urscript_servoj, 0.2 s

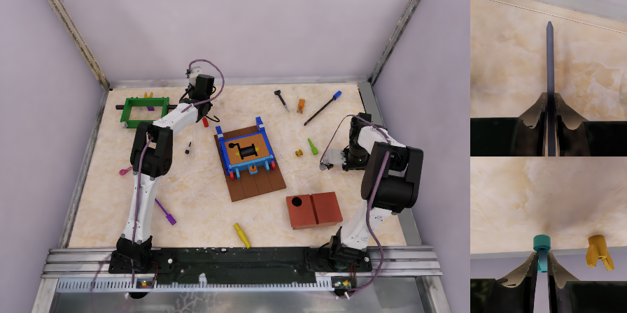R joints -13 102 63 -45 15 -102, 306 -456 33, 2 -27 -96, 100 -4 3, 10. L joints -20 141 112 -9 -31 -22, 617 157 48, 81 24 -53, 29 -96 0, 8. Camera -159 -17 945, 49 3 -87, 0 -100 -3
servoj([-0.2297, 1.7858, 1.0939, -0.7900, 0.2673, -1.7786]) # right
rq_move(227) # right
servoj([-0.3570, 2.4570, 1.9562, -0.1580, -0.5377, -0.3793]) # left
rq_move(232) # left

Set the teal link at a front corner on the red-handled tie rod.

servoj([-0.2246, 1.7574, 1.1102, -0.8037, 0.2701, -1.7736]) # right
rq_move(255) # right
rq_move(255) # left
